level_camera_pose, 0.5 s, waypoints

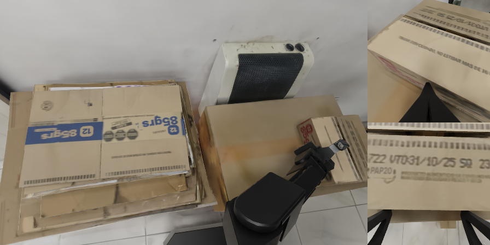R 768 649 217, -55 83 -6, -12 0 99, 98. L 545 651 193, 69 53 50, 58 1 -82, 0. Camera 733, 10 92 39, 99 -11 0
R692662304445583494488500599098 L636663298569553550558501418000

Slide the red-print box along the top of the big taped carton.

R691664304445583493488500599100 L637665297569553549558501418000
